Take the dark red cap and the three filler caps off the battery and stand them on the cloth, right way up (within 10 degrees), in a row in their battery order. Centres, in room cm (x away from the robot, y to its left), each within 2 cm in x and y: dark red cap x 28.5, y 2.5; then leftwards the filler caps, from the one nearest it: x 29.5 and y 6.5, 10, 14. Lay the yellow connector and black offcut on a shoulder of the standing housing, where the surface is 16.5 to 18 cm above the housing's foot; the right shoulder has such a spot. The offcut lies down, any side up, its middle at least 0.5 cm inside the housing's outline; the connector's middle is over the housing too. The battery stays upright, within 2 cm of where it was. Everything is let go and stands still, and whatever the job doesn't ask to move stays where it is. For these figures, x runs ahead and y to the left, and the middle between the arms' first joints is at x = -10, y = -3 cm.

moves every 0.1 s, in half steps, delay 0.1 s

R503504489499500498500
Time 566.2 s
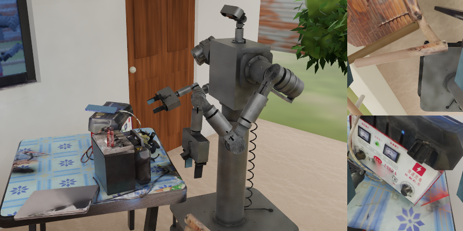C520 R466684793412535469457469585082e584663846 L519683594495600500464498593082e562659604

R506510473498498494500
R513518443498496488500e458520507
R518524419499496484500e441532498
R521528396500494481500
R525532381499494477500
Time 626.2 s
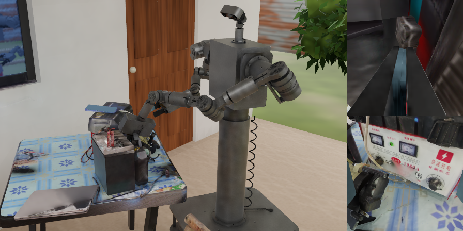C520 R467690787415537463460500592081e539651875 L443693682453587517418464456000e533629639

L501500497
hold
L501498496
L503494495
L504494494e507518502
L504494494e510522505
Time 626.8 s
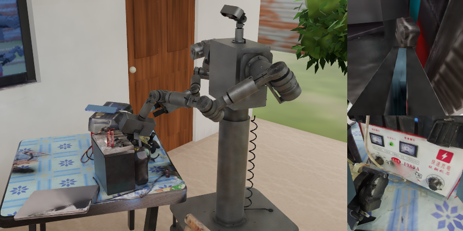C520 R467690787415537463460500592081e539651875 L443692680453587516418463456000e533630638

L504494499
L503494497
L504494494
L504496492
L501498496e504512507
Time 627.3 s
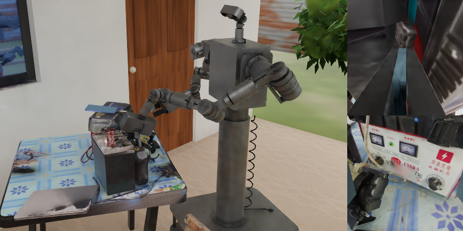C520 R467690787415537463460500592081e539651875 L444690680453587517418464457000e534632638

Le506510511
hold
hold
hold
hold
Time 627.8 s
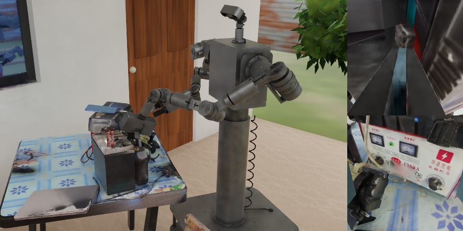C520 R467690787415537463460500592081e539651875 L444690680453587517418464456000e535633639

hold
L497500505
L496500508
L495500504
L497502503
L497504503
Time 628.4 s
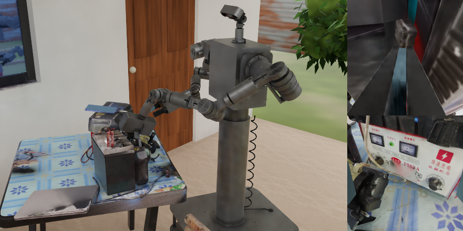C520 R467690787415537463460500592081e539651875 L444691681453587517418464456000e534631639

L497504505
L497502503
hold
L498502501
L499504503
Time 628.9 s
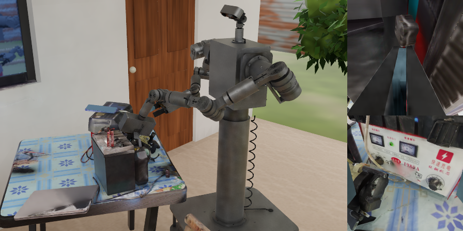C520 R467690787415537463460500592081e539651875 L443692682453587517418464456000e533629639

L498504501
L498504501
L499502503
L499502503
L500502500
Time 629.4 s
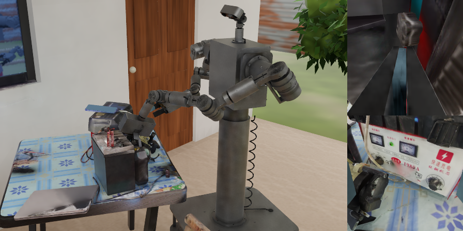C520 R467690787415537463460500592081e539651875 L443693683453587517418464456000e533628640

L499504498
L499502498
L501500497
hold
L501500497
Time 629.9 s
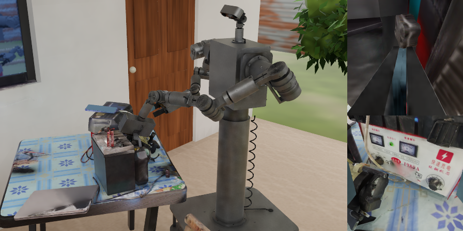C520 R467690787415537463460500592081e539651875 L443693682453586517418464456000e533628639

L501500497
Le506512504
Le504512507
hold
hold
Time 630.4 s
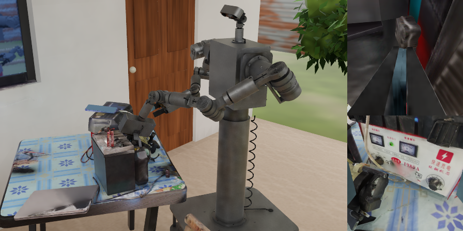C520 R467690787415537463460500592081e539651875 L443693682453587517418464456000e533629639

hold
hold
hold
hold
L501500497
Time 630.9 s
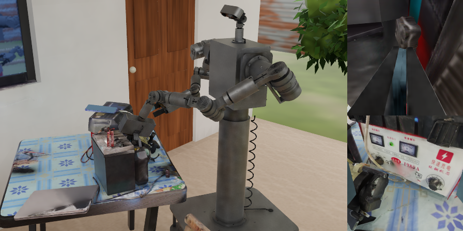C520 R467690787415537463460500592081e539651875 L443693682453587517418464456000e533629639

L503500495
hold
hold
L501500496
Le506512504
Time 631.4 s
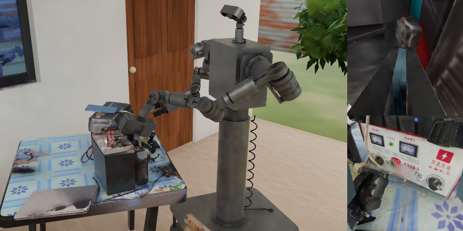C520 R467690787415537463460500592081e539651875 L443693682453586517418464456000e533630639

Le504510507
hold
hold
hold
L501498497
L503496497
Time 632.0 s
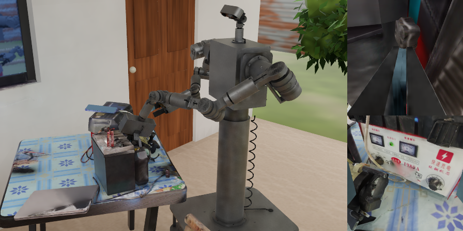C520 R467690787415537463460500592081e539651875 L443692681453586517418464456000e534632639

L503496495
L503494495
L503494495e506514506
L503496495e507516508
hold
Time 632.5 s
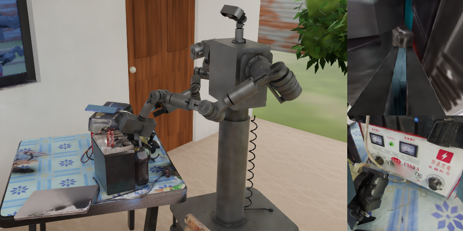C520 R467690787415537463460500592081e539651875 L444692679453587517418464456000e535633639

hold
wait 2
L499498504
L496498508
L493502511
L494506513
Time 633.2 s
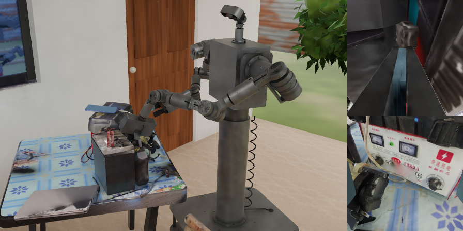C520 R467690787415537463460500592081e539651875 L444692681453587517418464456000e534632639

L494510506
L494512502
L497508497
L500502494
L502500493
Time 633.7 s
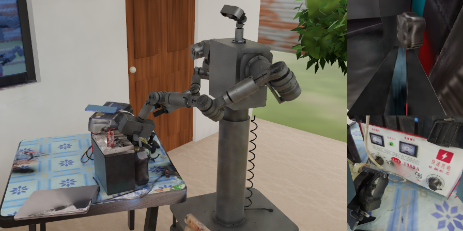C520 R467690787415537463460500592081e539651875 L442694682453587517418464456000e533629640

L502500493
L501502496e506516506
Le507516508
hold
hold
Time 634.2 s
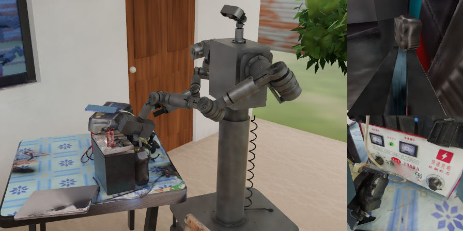C520 R467690787415537463460500592081e539651875 L443694681453586517418464456000e534630639

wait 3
L502496499
L503492497
L501494497
Le504508505
Le504510507
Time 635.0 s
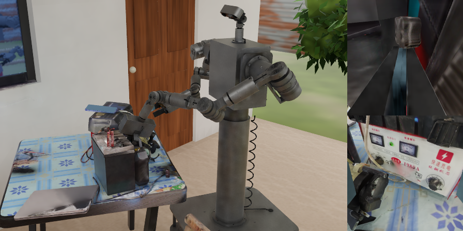C520 R467690787415537463460500592081e539651875 L443693680453586517418463456000e534631639

hold
hold
hold
R498496488503498495500
R496492474506498492500
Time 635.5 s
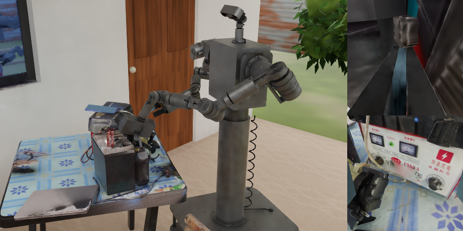C520 R467691786416539463460499592081e539655871 L443693680453587517418464456000e534631639

R488480443510494486482
R482472418515490481482
R476464392514490479473e615662242
R486476429506496487478
R500498466500500487491e635576318
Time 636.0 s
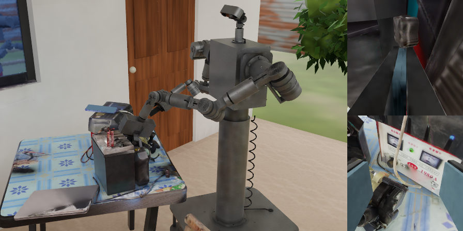C520 R462685769423554465454491588047e541671850 L443693680453587517418464456000e534631639

R503496489494500496500e581526407
R504504501
hold
hold
hold
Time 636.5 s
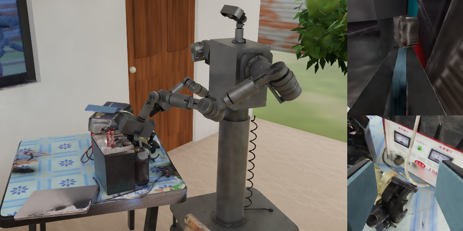C520 R462685768425555464454495589045e552679830 L443693680453587517418464456000e534631639

R494496489501500497500
R491492478503500497500
R482482451504496494489e407510460
R475476430507494489489e373506438
R466468408511492488484
R463464390512490484487
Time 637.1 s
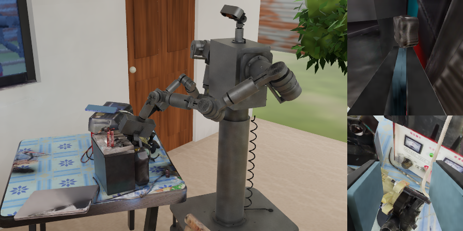C520 R458682753432565466451493587029e531677816 L443693680453587517418464456000e534631639

R463466386512488479486e361446381
R465472385514486477490e368426397
R464478388517484474490 L501502502
R470486386519484469492 L499502504
R473488391517484469494 L497504503
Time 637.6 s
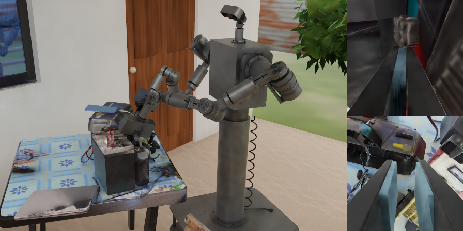C520 R449678722457585471437495578010e502661786 L443694681453587517418464456000e534631639

R477490396515482470500e427378429 L497504503
R482502419512488479494e444400455 L498504501
R480510445508496491495 L498504501
R489516466503498495500
R496514482 L502500499
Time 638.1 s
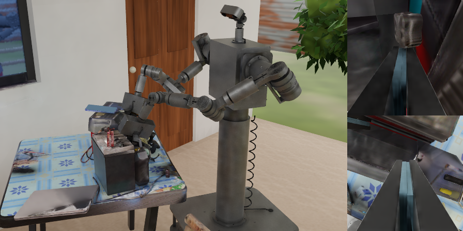C520 R445680702475594475430500571000e490640771 L443694681453587517418464456000e533629639

R500510494e489488506
Re486490509
R495500504
hold
hold
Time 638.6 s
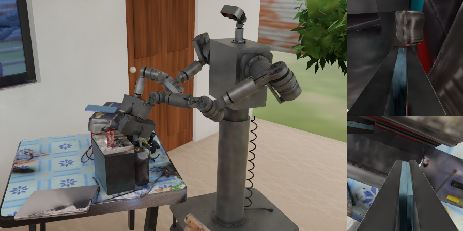C520 R444682702476594476430500571000e489638771 L443694681453587517418464456000e533629639

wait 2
R502502499
R502506499
R500510500
R500510500e485490513
R502508499e483488514
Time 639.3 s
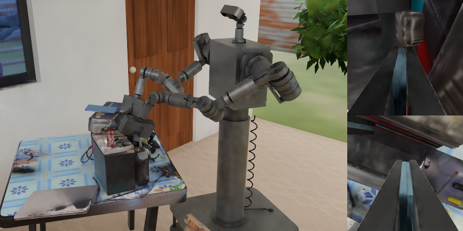C520 R446684701477594475430501571000e488638772 L443694681453587517418464456000e533629639

R497506503
R500508500
R503510501
R503508501
R500506500e492492507
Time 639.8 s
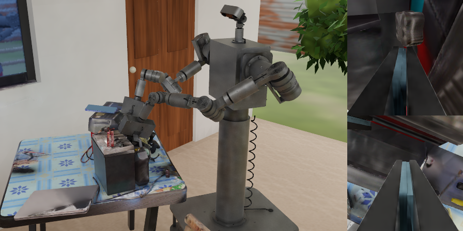C520 R445685701475594475429500571000e487638774 L443694681453587517418464456000e533629639

Re491490505
R499498503
R500498500
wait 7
R500502500
hold
hold
hold
R500500500
hold
R500500500
hold
hold
L499500498
L501500496
L503500495
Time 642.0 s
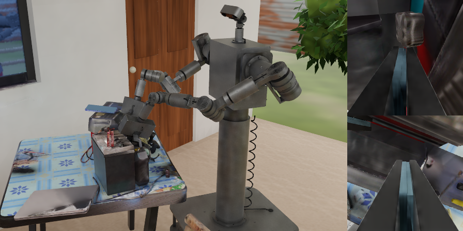C520 R445685701475594475429500571000e486637774 L443694681453587517418464456000e533630639

R500500500 L501500496e506516504
Le505514509
L503502501
L503500497
L501500496
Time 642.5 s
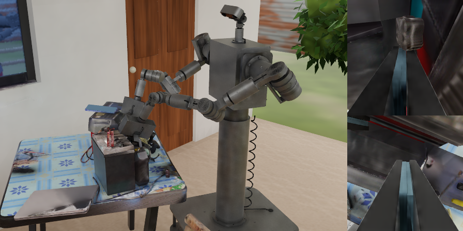C520 R445685701476594475429500571000e486637774 L443694681453586517418464456000e534631639

hold
hold
R501502502
hold
hold
hold
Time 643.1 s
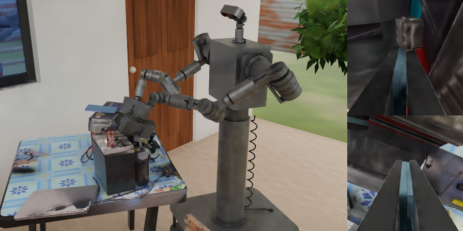C520 R445685701475594475429500571000e486637774 L443694680453586517418464456000e534632639

L502498499
L501494497
L501494497
L501494497e506512506
Le505512509
hold
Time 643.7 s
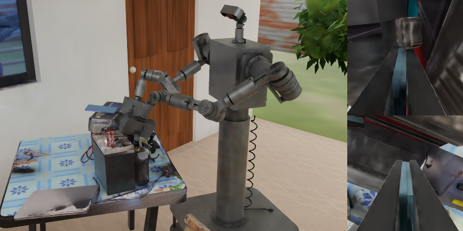C520 R445685701475594475429500571000e486637774 L443693680453586517418464456000e535633639

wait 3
R502502499
L502498499
R500500500 L503498497
L503498495
L503498495
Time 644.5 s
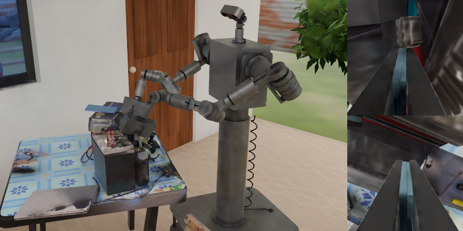C520 R445685701475594475429500571000e486637774 L444692680453586517418463457000e535634639

L501498497
hold
Le504508507
R500500500 Le504508507
hold
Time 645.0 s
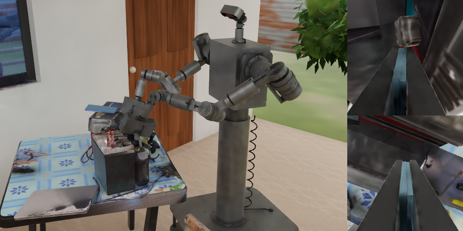C520 R445685701475594475429500571000e486637774 L444692679453586517418464456000e535634639

R500498500
hold
R500500500
L503498495
L504496492
R500502500 L503496495
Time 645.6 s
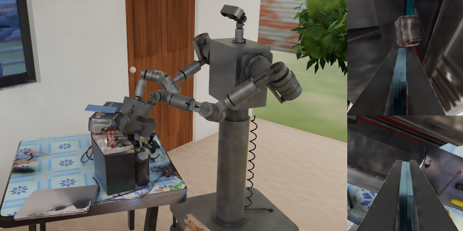C520 R445685701475594475429500571000e486637774 L444691678453586517418464456000e535635638

L501498497
L501498497
L501498497
L501500496
R500502500
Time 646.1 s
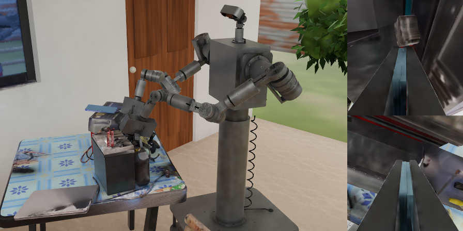C520 R445685701475594475429500571000e486637774 L445691678453586517418464456000e536635637

hold
hold
hold
L502496499
R500500500 L503494497
R500498500 L503494495
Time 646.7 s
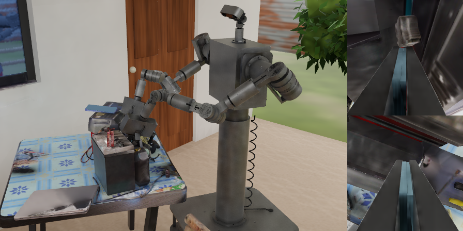C520 R445685701475594475429500571000e486637774 L445691677453587517418464457000e536636637

L503496495
L501498497
hold
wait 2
R500500500 L501498497
R500502500 L503498497
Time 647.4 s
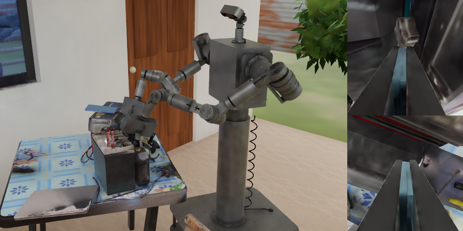C520 R445685701475594475429500571000e486637774 L446690676453587517418464457000e536636636

L501500496
L501500496
L501498497
L501500496
L501500496
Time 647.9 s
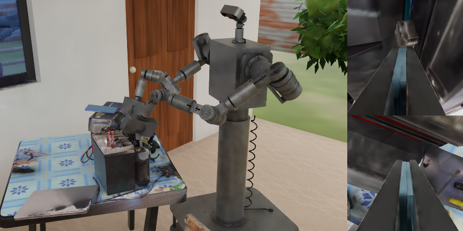C520 R445685701475594475429500571000e486637774 L446690675453587517418464457000e536637635

hold
hold
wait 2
L501500497
L503500495
L503500495
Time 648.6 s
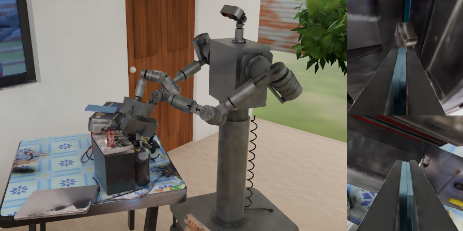C520 R445685701475594475429500571000e486637774 L446690675453587517418464456000e537637634

R500500500 L503500495
L501502497
R501500502 L501502496
L503500495
L503500497
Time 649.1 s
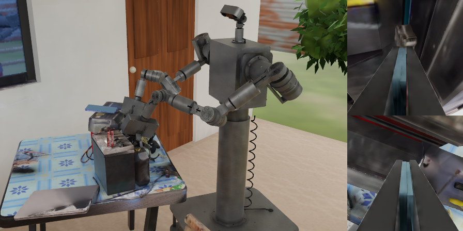C520 R445685701475594475429500571000e486637774 L447690673453587517418464456000e537638633

hold
hold
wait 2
R500500500 L498500501
R500502500 L499500504
L500500500
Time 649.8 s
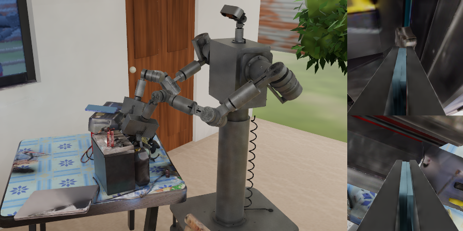C520 R445685701475594475429500571000e486637774 L447690673453587517418464456000e537638633

L500500500
hold
R500500500
L501496502
R500498500 L503492501
L498496507
L492498515
L493502517
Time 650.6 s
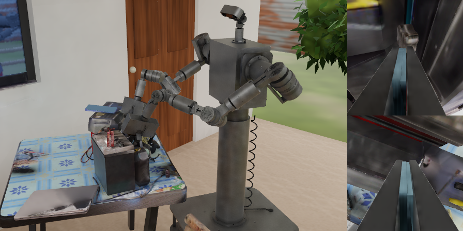C520 R445685701475594475429500571000e486637774 L447690675453587517418464456000e537638634

R500502500 L493506517
L495510510
L497512503
L499510498
L501506496
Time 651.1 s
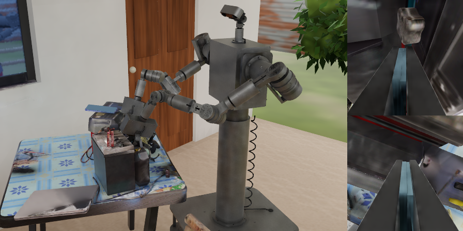C520 R445685701475594475429500571000e486637774 L445692677453587517418464456000e536637636

hold
hold
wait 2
L501500497
hold
L503500497
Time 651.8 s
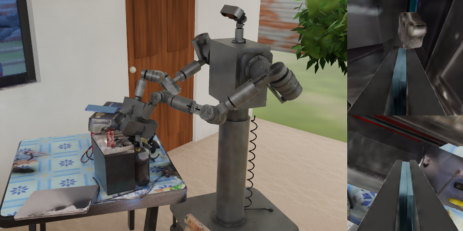C520 R445685701475594475429500571000e486637774 L446692676453587517418464456000e536637636

L503500495
L502500493
L503500495
L501500496
L503500495
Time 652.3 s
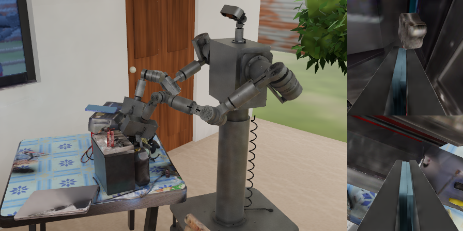C520 R445685701475594475429500571000e486637774 L446692675453586517418464456000e537638635

L503500495
L503500495
L503500495
L501500496
L503500495
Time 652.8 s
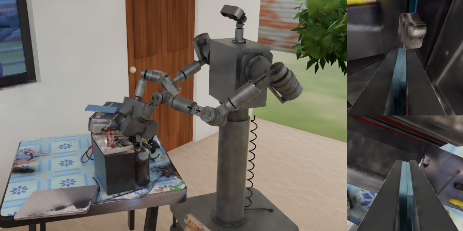C520 R445685701475594475429500571000e486637774 L446692674453586517418464456000e537639634

L503500495
L503500495
L503500495
L503502495
L503500495
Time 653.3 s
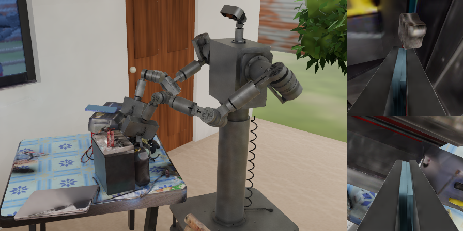C520 R445685701475594475429500571000e486637774 L447692673453586517418464456000e537639633

L503500495
L503500495
L503500495
L503500495
L503500495e506508504
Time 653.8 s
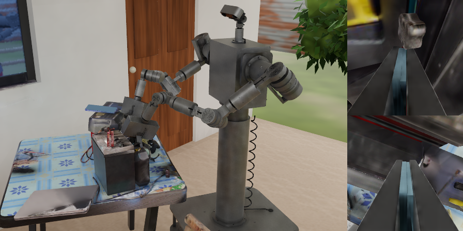C520 R445685701475594475429500571000e486637774 L447692672453586517418464456000e538640632

L501500496e504508505
L501500497
L503500495
L503500495
L503502495
